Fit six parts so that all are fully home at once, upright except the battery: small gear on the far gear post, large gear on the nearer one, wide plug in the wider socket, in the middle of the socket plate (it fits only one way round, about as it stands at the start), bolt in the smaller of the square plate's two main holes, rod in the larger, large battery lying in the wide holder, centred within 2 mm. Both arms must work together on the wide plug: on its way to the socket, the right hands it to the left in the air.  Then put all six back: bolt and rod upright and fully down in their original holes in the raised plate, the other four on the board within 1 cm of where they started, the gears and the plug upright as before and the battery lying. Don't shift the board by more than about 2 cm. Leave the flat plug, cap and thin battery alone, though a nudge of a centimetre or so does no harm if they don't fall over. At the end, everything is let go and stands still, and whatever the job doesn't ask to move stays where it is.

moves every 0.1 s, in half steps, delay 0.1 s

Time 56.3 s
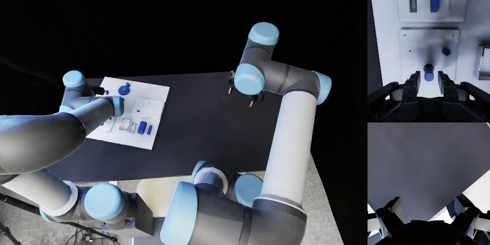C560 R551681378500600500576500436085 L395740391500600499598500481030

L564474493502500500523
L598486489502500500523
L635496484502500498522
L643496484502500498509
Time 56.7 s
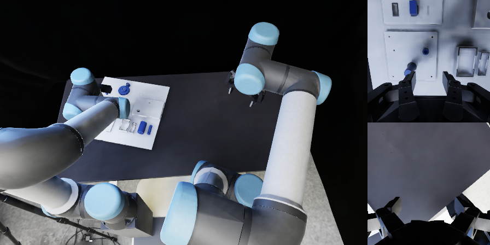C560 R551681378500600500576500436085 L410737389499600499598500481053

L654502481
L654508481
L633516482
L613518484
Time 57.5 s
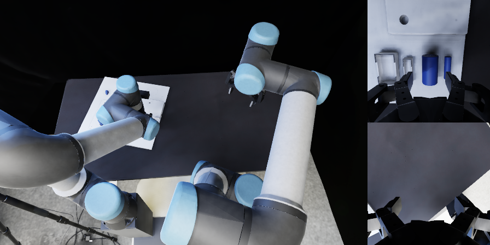C560 R551681378500600500576500436085 L446741385500600500598500481053

hold
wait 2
L500512500
L500524500
L500536500
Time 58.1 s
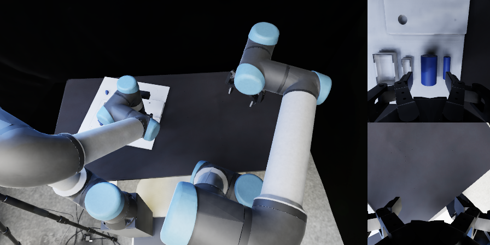C560 R551681378500600500576500436085 L446742385500600500598500481053

L500536500
L500528500500502500494
L500518500500502500494
L500508500500500500488
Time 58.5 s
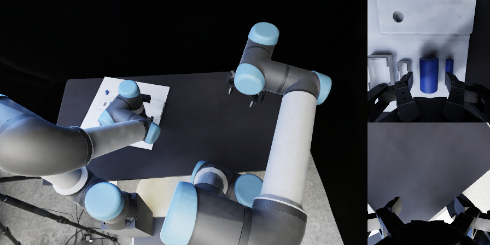C560 R551681378500600500576500436085 L446747385500600500598500480047

L498506500500500500494
L498504500500500500494
L498502500
L500502500
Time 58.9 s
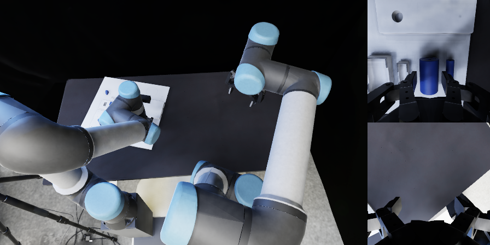C560 R551681378500600500576500436085 L446748385500600501598500480040

hold
L500500500500500500460
L500496500500500500460
L500494500500500500461
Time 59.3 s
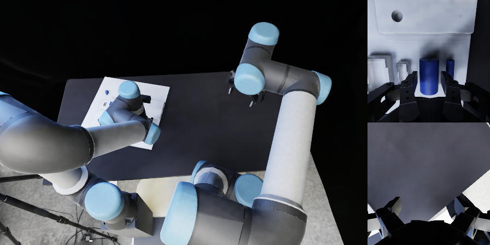C560 R551681378500600500576500436085 L446748385500600500598500480030

L500494500500500500469
L500484502500500500469
L502476502500500500469
L502458502
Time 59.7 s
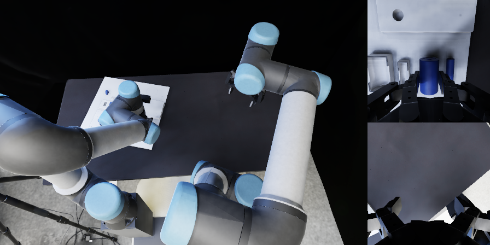C560 R551681378500600500576500436085 L446746384500600500598500480031

L502448502
L493456505
L484476507
L440496515
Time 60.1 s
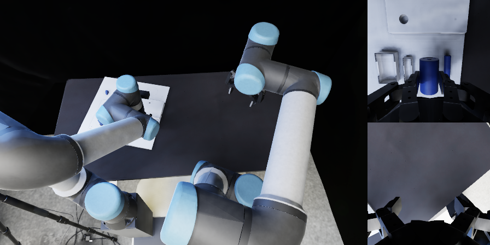C560 R551681378500600500576500436085 L444740384500600500598500480031

L404502523
L389506527
L404510523
L444508516
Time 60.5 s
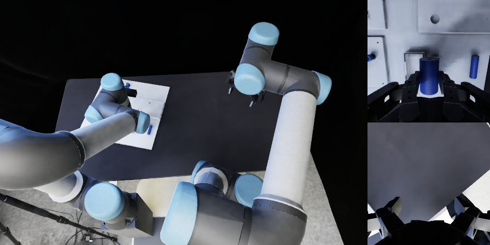C560 R551681378500600500576500436085 L427741388500600500598500480030

L474506509
L499500504
hold
hold
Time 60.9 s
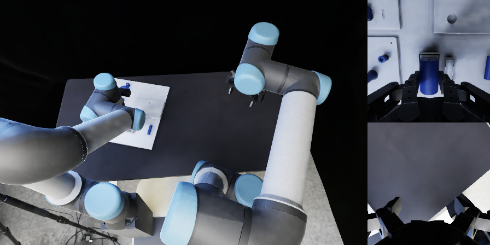C560 R551681378500600500576500436085 L424742389500600500598500480030

hold
hold
hold
L500500502500500498490
L500500502501500496490
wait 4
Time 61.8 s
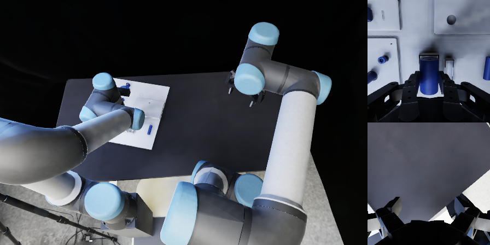C560 R551681378500600500576500436085 L424742389502600500598499480030

hold
hold
L500502500
L500504500
L500504500
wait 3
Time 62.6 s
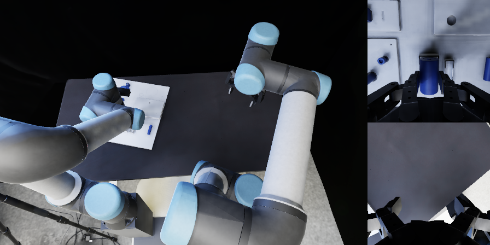C560 R551681378500600500576500436085 L424742389502600500598499480030

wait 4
L500504500
L500506500
L500508500
L500510500
L500512500
L500514500
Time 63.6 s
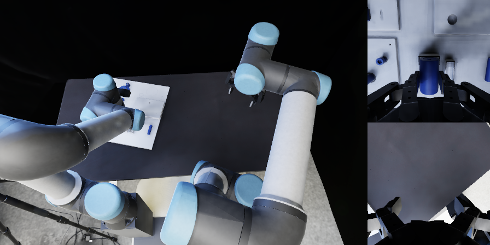C560 R551681378500600500576500436085 L424744389502600500598499480030

L500514500
L500514500
L500514500
L500514500
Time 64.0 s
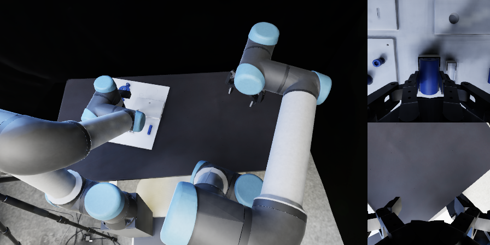C560 R551681378500600500576500436085 L424746389502600500598499480030

L500510500
L500504500
hold
hold
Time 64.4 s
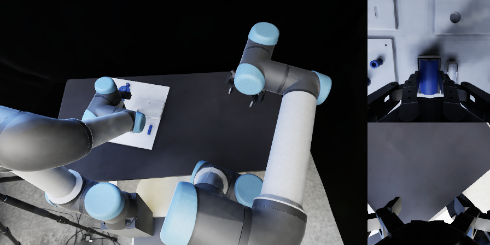C560 R551681378500600500576500436085 L424748389502600500598498480030

L500500500500500500516
L500500500500500500516
L500498500500500500516
L500496500500500500510
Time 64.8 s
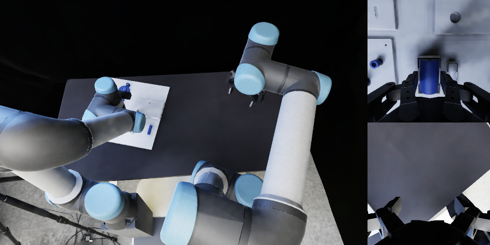C560 R551681378500600500576500436085 L424748389502600500598499480046

L500472500
L498450500
L475436504
L452442505
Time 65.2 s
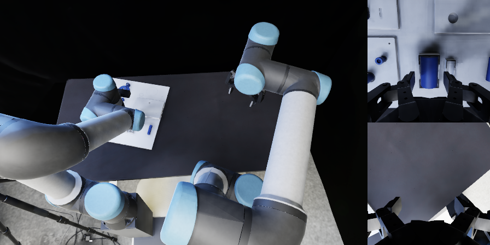C560 R551681378500600500576500436085 L423741389501600500598499480047

L406462511502500500489
L377480514502500502489
L369496515502500502490
L388498514
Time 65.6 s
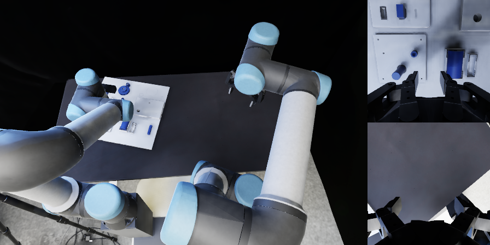C560 R551681378500600500576500436085 L404737391501600500598499480036

L431498508
L462496505
L491498502
L495498505
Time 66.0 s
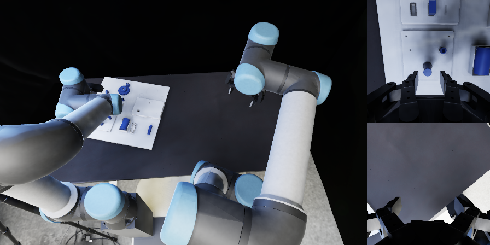C560 R551681378500600500576500436085 L395737391501600501598500480036

L499498504
L499498504
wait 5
L500514500
L500530500
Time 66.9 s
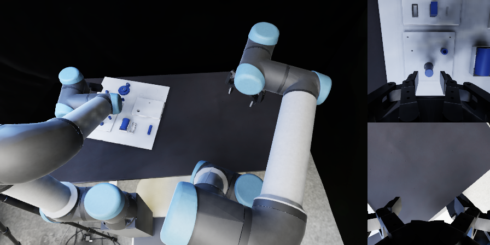C560 R551681378500600500576500436085 L395737392501600501598500480036

L500542500
L500544500
L500534498500500502494
L501524496500500502494
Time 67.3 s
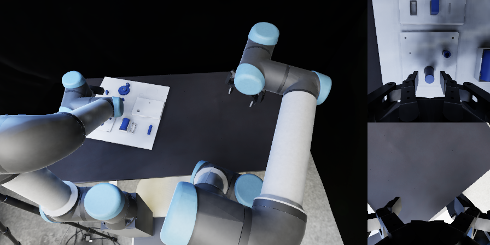C560 R551681378500600500576500436085 L395744392500600501598500480035

L501512496500500502487
L500508498498500500493
L500504498498500500493
hold
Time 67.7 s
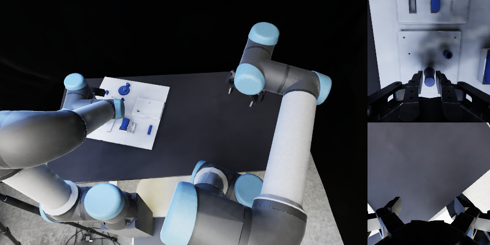C560 R551681378500600500576500436085 L394745392500600500598500480022

hold
hold
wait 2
L500500500500500500477
L500498500500500500477
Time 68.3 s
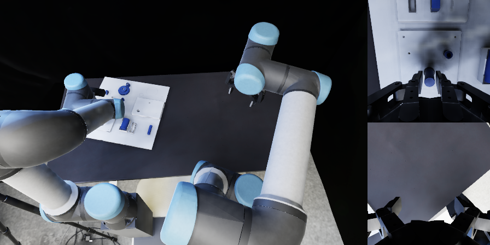C560 R551681378500600500576500436085 L394745392500600500598500480021

L500496500500500500479
L500494500500500500485
L500490502500500500485
L500484502500500500485
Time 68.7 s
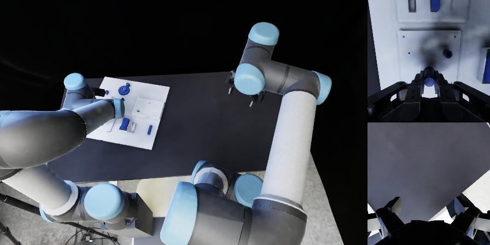C560 R551681378500600500576500436085 L395745392500600500598500480015

L500462502
L500442502
L505442505
L511456506
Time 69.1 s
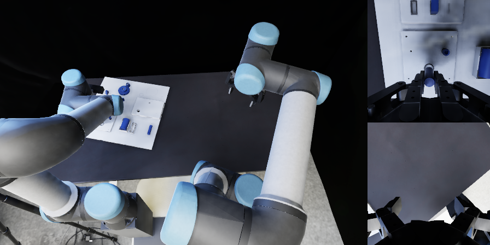C560 R551681378500600500576500436085 L395737392500600500598500480015

L545478520
L573488534
L613498551
L630498558
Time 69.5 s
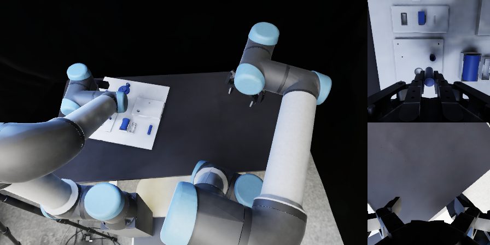C560 R551681378500600500576500436085 L406735396500600500598500480015

L643508563
L643516563
L622524555
L603524547
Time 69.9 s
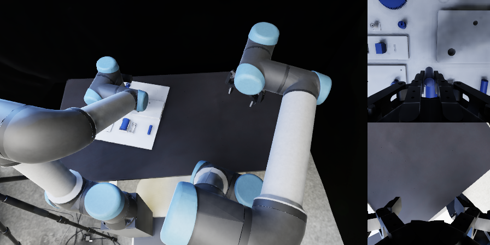C560 R551681378500600500576500436085 L431738407500600500598500480015

L560516529
L532510516
L505500505
L503500505
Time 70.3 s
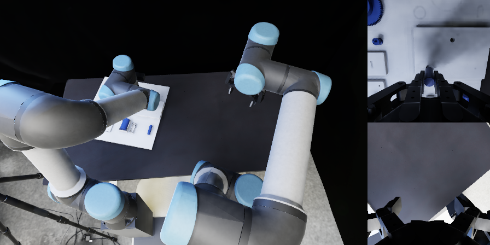C560 R551681378500600500576500436085 L439741410500600500598500480015

L501498504
L501498504
L501496504
L502498502
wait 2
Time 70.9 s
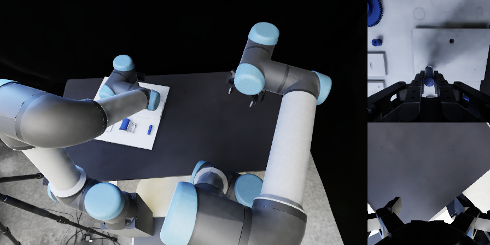C560 R551681378500600500576500436085 L439740411500600500598500480015

hold
hold
L498500500498500498490
L498500500496500497490
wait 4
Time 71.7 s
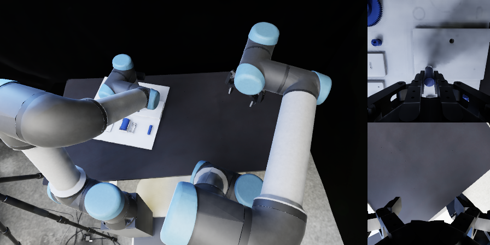C560 R551681378500600500576500436085 L439740411501600499598499480015

hold
hold
L500502500
L500504500
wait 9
L500500500498500502490
hold
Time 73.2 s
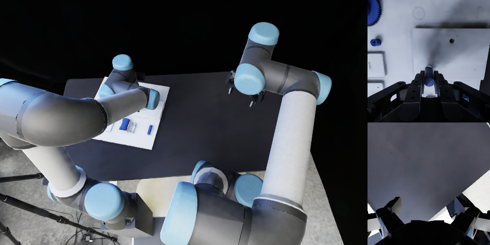C560 R551681378500600500576500436085 L439741411501600498598499480015

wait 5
L500502500
L500504500
hold
hold
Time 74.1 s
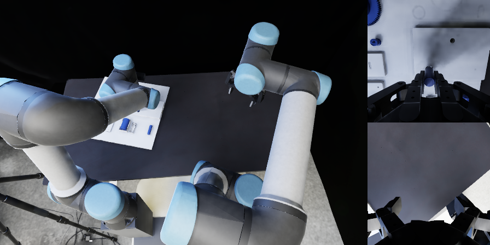C560 R551681378500600500576500436085 L439741411500600498598499480015

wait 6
L500502500
L500506500
L500508500
L500510500
L500510500
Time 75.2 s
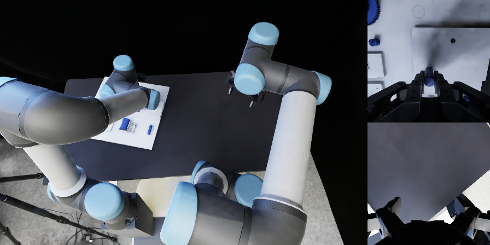C560 R551681378500600500576500436085 L439742411500600498598499480015

L500510500
L500512500
L500514500
L500510500
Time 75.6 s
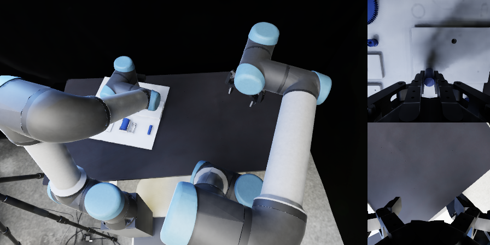C560 R551681378500600500576500436085 L439745411500600498598499480015

hold
hold
hold
L500500500500500500515
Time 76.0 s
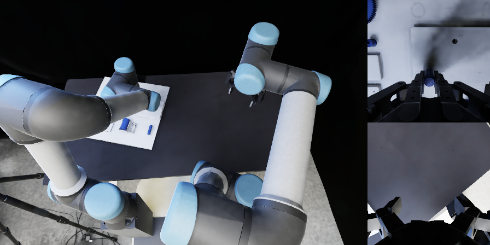C560 R551681378500600500576500436085 L439745411500600498598499480015

L500498500500500500515
L500496500500500500515
L500494500500500500507
L500474500
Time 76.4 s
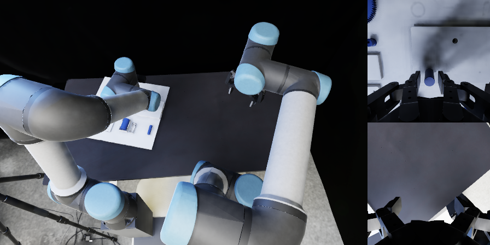C560 R551681378500600500576500436085 L439745410500600497598499480030

L500454502
L494446491
L486456479
L460480442504500499523
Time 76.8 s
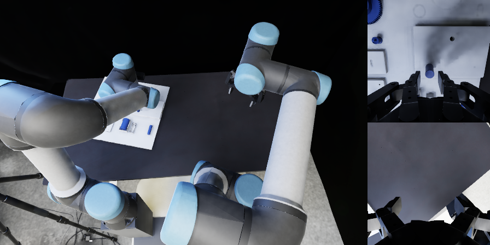C560 R551681378500600500576500436085 L438738408500600497598499480030

L441498414504500499523
L431514400506498501522
L437516411504498501509
L459512444
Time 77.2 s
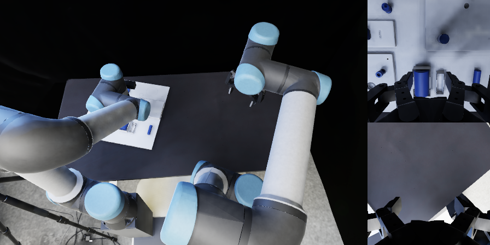C560 R551681378500600500576500436085 L427740393500600500598500481053

L477506471
L495500495
hold
hold
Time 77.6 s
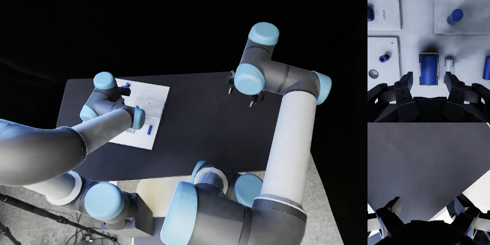C560 R551681378500600500576500436085 L424741389500600500598500481053

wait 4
L500512500
L500526502
L500536500
L498538500
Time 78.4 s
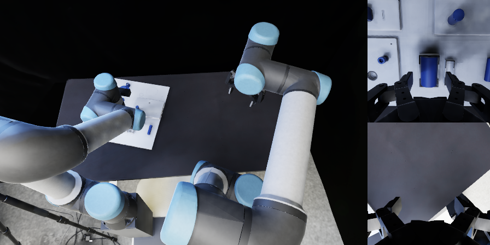C560 R551681378500600500576500436085 L424744389500600500598500481053

L498528498500500500494
L500520500500500500494
L500510500500500500488
L500508500500500500494
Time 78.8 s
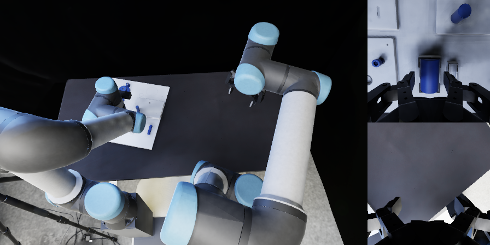C560 R551681378500600500576500436085 L424747389500600501598500481046

L500504498500500500494
hold
hold
hold
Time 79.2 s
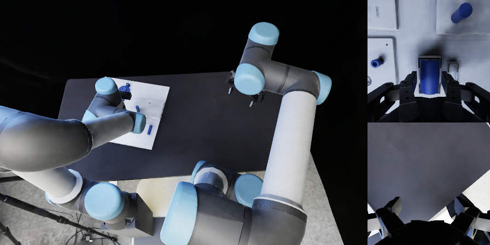C560 R551681378500600500576500436085 L424748389500600501598500481040

hold
L500500500498500502460
L500498500498500502460
L500496500500500500461
L500494500500500500470
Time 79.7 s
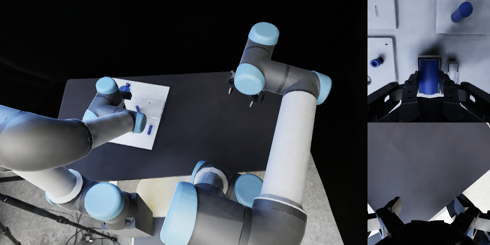C560 R551681378500600500576500436085 L424748389500600500598500481030

L500488502500500500470
L500484502500500500470
L500464502
L500448502
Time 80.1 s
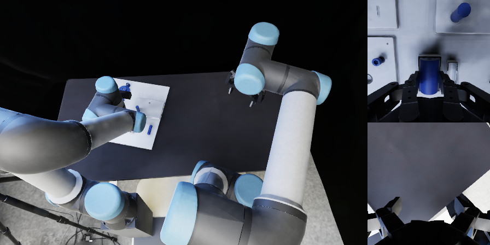C560 R551681378500600500576500436085 L424746389500600500598500481030

L500452502
L499468504
L521486498
L542492495
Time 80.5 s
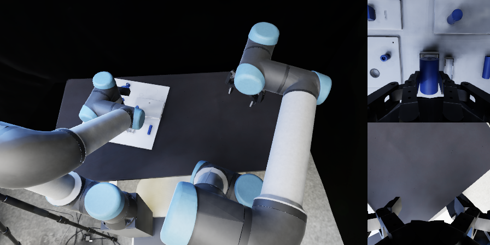C560 R551681378500600500576500436085 L425739389500600500598500481030

L586500485
L611504480502502500490
L604514478
L574524485
